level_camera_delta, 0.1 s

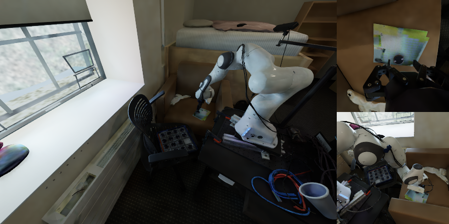R 352 868 1069, 0 100 -1, -48 -1 -88, 79. Camera 618, 0 65 76, 100 0 0

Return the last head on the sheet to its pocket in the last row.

R499535509501498499499
